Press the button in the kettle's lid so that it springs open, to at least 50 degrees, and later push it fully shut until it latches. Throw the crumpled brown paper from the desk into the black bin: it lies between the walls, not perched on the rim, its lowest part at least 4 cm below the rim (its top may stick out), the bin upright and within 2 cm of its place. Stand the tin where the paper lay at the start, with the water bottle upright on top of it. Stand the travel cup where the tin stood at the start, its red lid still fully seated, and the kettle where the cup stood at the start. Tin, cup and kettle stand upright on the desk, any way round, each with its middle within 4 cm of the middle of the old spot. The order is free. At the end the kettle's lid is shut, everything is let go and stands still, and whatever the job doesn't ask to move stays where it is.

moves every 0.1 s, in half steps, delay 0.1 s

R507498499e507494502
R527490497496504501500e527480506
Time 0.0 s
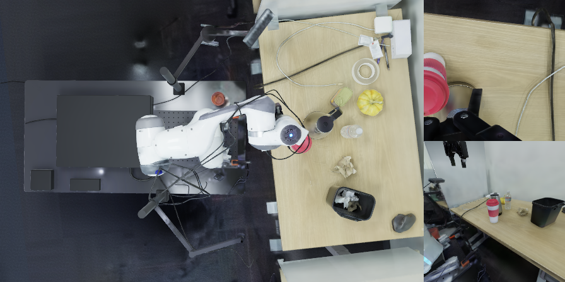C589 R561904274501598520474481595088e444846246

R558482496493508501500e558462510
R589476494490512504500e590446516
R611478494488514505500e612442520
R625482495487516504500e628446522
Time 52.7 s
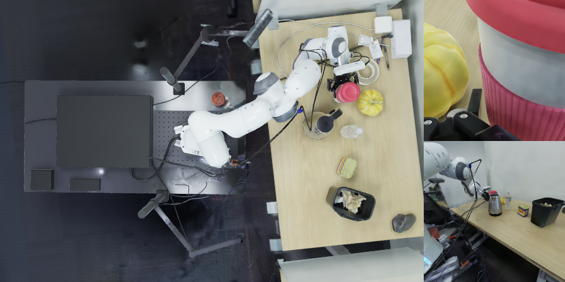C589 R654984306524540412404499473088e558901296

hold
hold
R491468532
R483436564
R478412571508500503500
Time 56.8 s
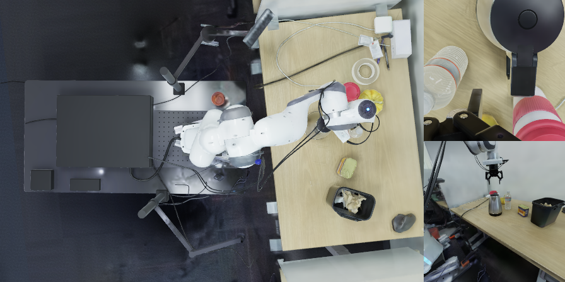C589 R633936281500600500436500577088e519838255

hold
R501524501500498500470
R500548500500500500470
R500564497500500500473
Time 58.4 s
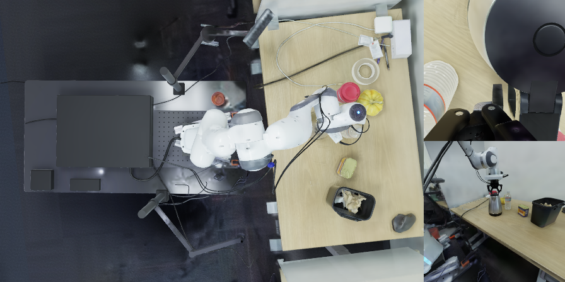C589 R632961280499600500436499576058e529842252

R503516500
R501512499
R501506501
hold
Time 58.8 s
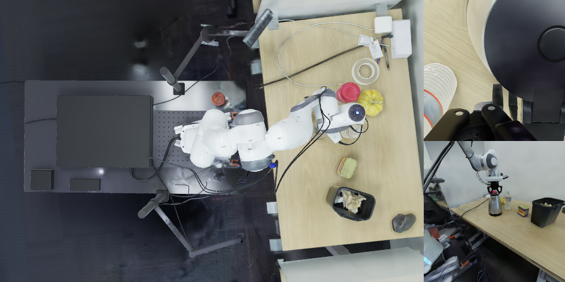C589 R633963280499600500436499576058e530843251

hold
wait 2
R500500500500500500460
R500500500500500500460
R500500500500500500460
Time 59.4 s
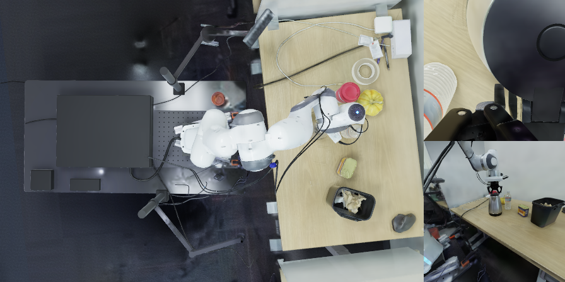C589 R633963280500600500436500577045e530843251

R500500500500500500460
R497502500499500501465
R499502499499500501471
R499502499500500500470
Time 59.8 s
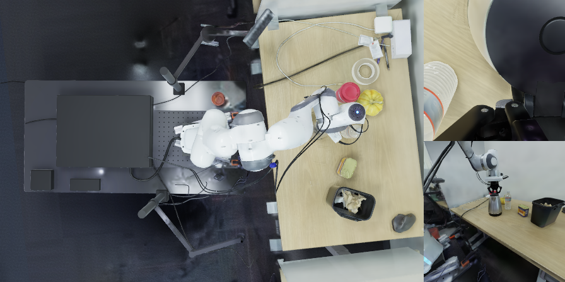C589 R633963281500600500436500577030e530843251

R499502499500500500470
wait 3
R495464494
R488426489
R492428491
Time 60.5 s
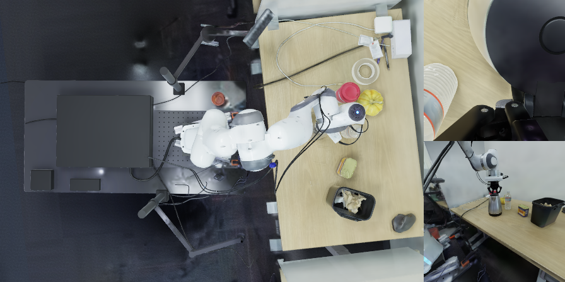C589 R632959279499600500436500577030e529842252

R497460503
R505502509
R510502505
R508482500
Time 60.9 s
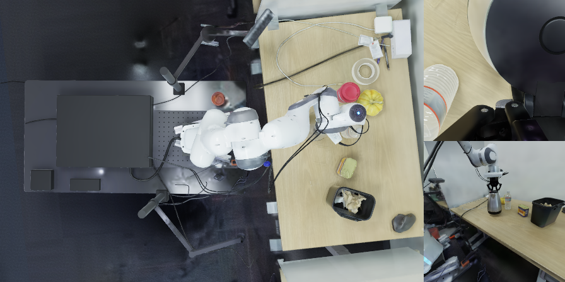C589 R631956279499600500436499577030e525840253

R504480502
R501492501
hold
R504500502
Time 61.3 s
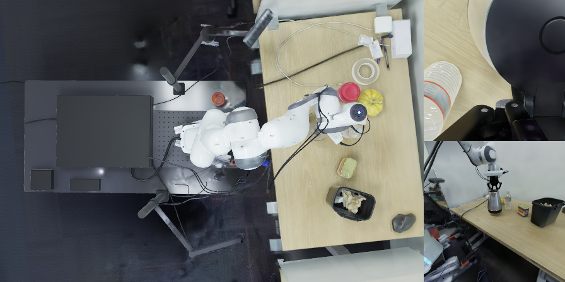C589 R631954279499600500436500577030e524840253

R503498500
hold
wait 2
R480500483
R461500466
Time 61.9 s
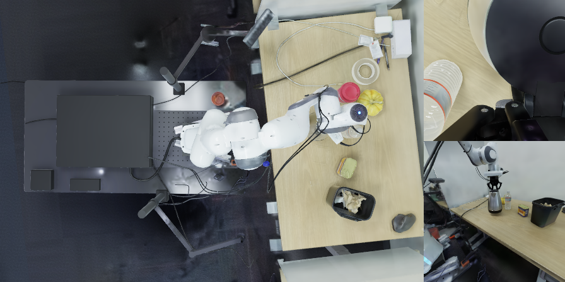C589 R631954279499600500436500577030e523839253

R447500454
R450500456
R452504462
R452504459
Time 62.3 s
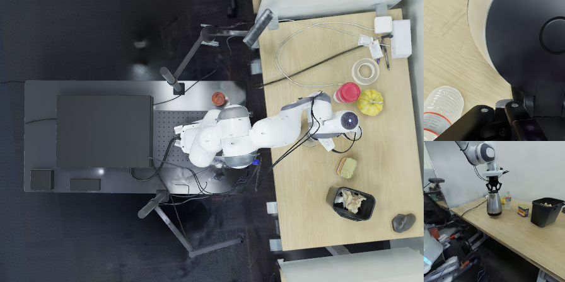C589 R622954270499600500436500577030e515836255

R453502457
R454502458
R455504460
R459504464
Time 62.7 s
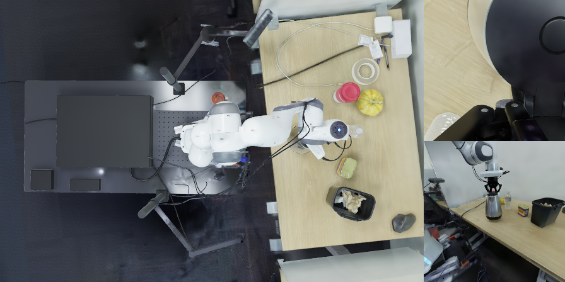C589 R611955261499600500436500577030e506834258

R472502475
R484510485
R491520490
R491524490
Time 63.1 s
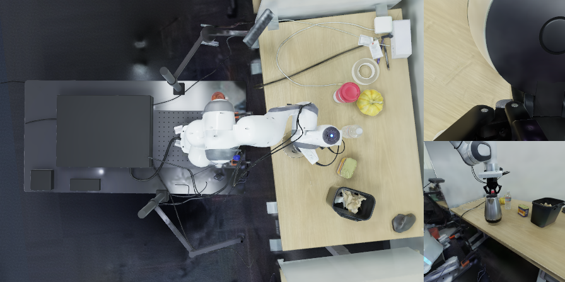C589 R606956257499600500436500577030e502833259

R493520490
R497512494
R500512497
R501514499
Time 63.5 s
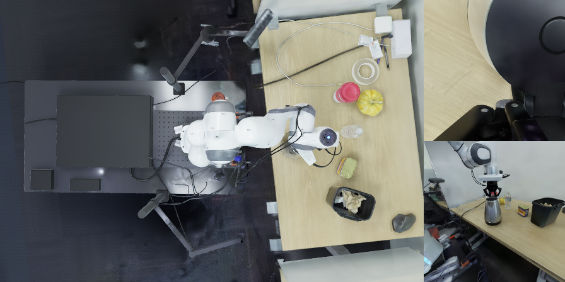C589 R605960256500600500436500577030e503833258

R501516499
R500516497
R501508499
hold
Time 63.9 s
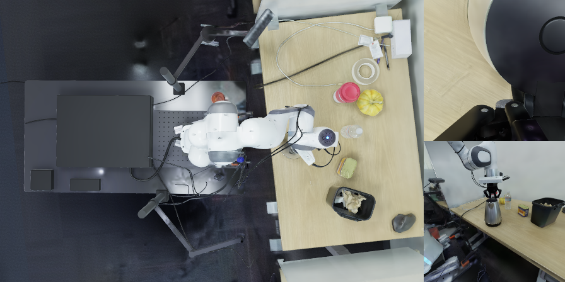C589 R605963256500600500436500576030e504833257

hold
hold
R501500499500500500528
R501500499500500500528
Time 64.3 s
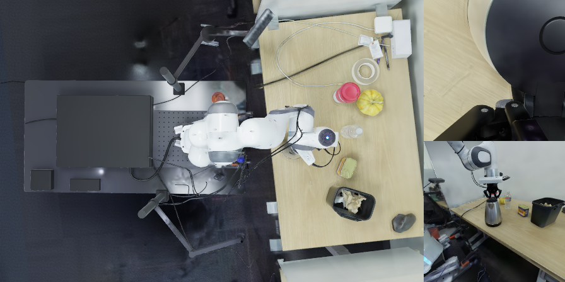C589 R605963256500600500436500576030e505833257

R501500499500500500528
R496504498499500501520
R497504500500500500510
hold
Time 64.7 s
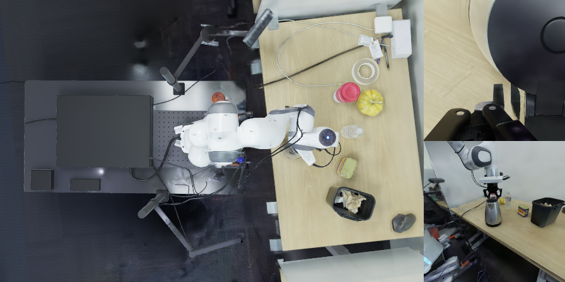C589 R605963256500600500436500576059e505833257

hold
hold
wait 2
R504458499
R510414499
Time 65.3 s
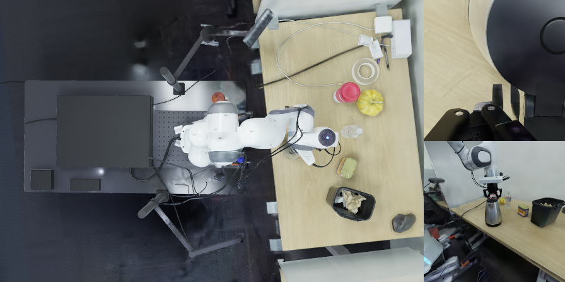C589 R606962256500600500436500577059e503833258

R528410499509496492500
R545444499518494484500
R560486492521494478500
R564486493519492480500
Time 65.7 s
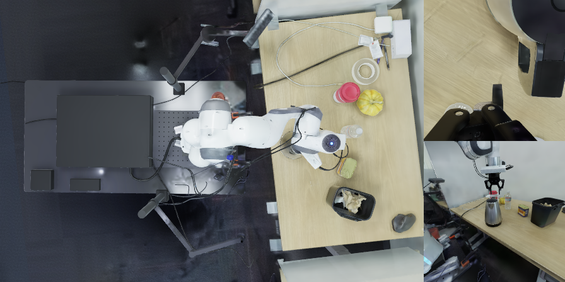C589 R614948254510599510433500574059e499833258

R564480502521492478500
R564486499521492478500
R564504493521492478500
R567514499522492480500
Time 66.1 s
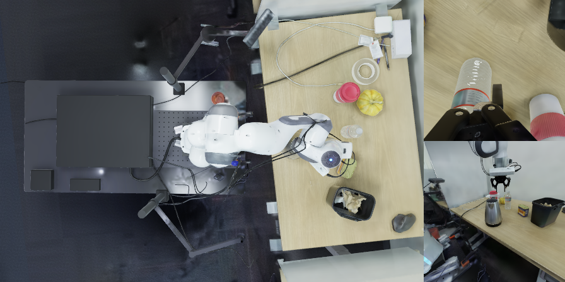C589 R627945254525594525429500570059e506834254

R567516499524492481500
R565516498522494480500
R560514497521494481500
R550512498516494485500
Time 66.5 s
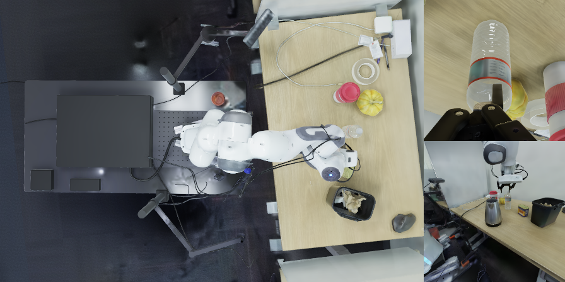C589 R639949253534586538426499567059e516836250

R541508498513494488500
R524500500507496493500
R517502501506498495500
R517500504507498493500
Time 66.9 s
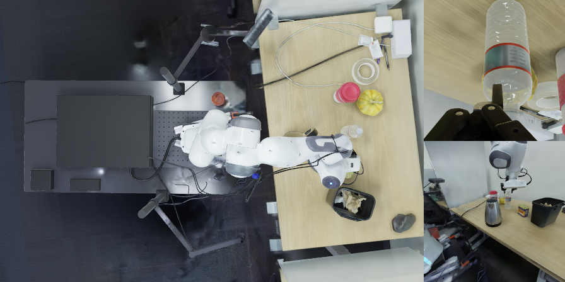C589 R646951252539580546424500565059e523839246

R523504501509498492500
R518506499506498495500
R517500501504498496500
R515498505506498495500
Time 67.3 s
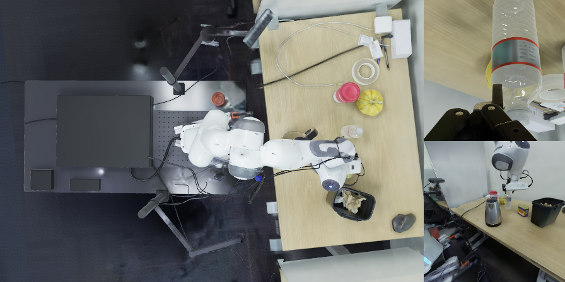C589 R650952252542576549423500564059e526841244

R516502499506498495500
R513502499504498496500
R510498502
R504494504
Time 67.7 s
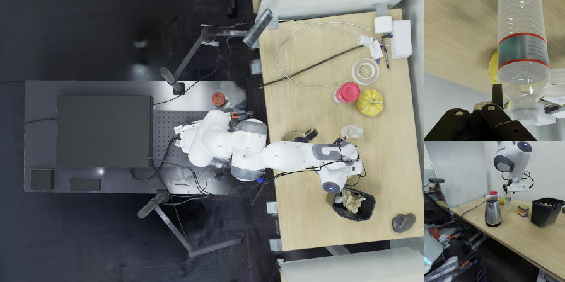C589 R652953252543574552423500564058e528842243

hold
hold
hold
R511520515503500500530
R524544529503500500530
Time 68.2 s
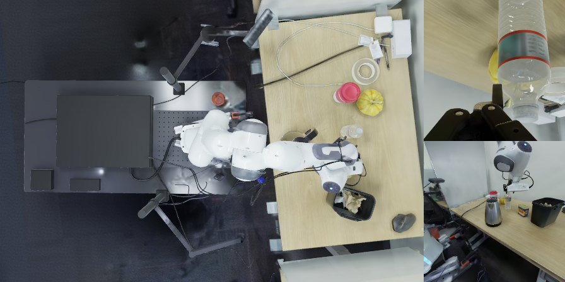C589 R652953253543573552423500564061e530843242

R535562536500498500527
R535554533499500499517
R522524521499500499508
R515520516
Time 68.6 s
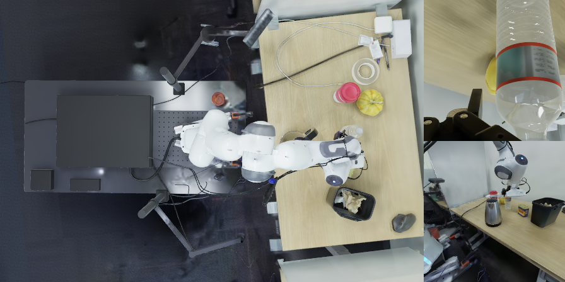C589 R658964260543573553423500563088e537848241

R516522518
R520530519
R518524516
R510508508
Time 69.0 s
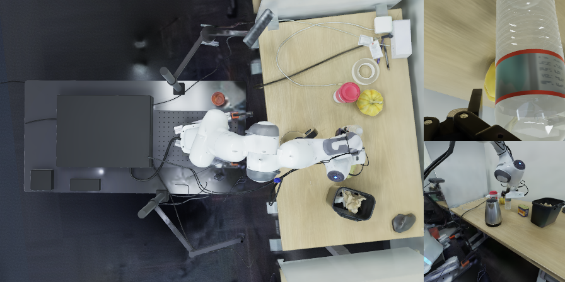C589 R660969263543574553422500563088e541851241

R507506505
R508508506
R509512510
R509512510
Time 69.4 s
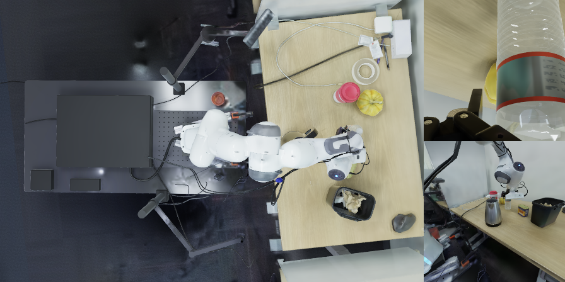C589 R662970264543574553422500563088e542853241

R508510509
R508510506
R507506505
R504502502
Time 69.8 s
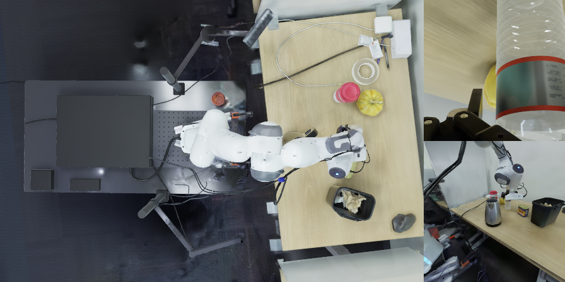C589 R663973266543574553422500563088e544854241

hold
hold
hold
R501500501500500500460
R501500501500500500460
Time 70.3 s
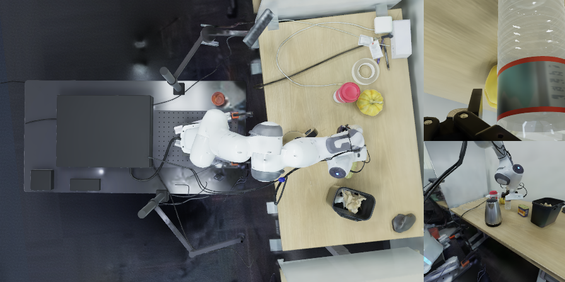C589 R663972266543574553422500563085e544854241

R500500500500500500460
R500500500500500500460
R500500500500500500460
R499502501500500500460
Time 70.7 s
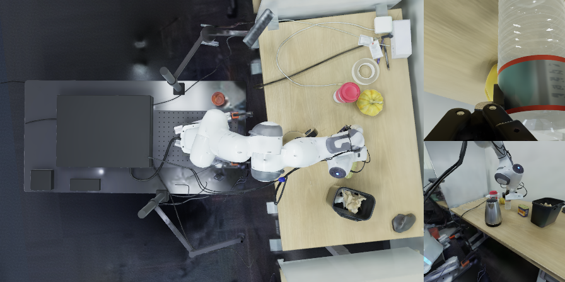C589 R663972266543573552423500563057e544854241

R499502501500500500460
R499502501500500500460
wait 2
R500454500
R500406500
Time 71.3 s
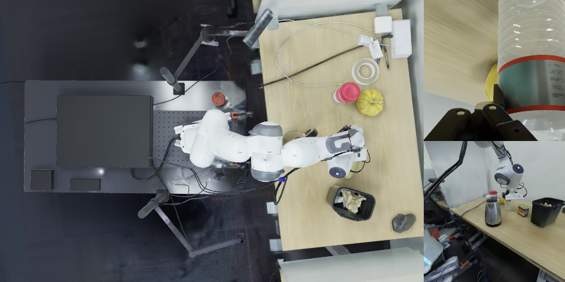C589 R663972266543574552423500563057e543853242

R498376477
R495382456
R495450462
R501486486
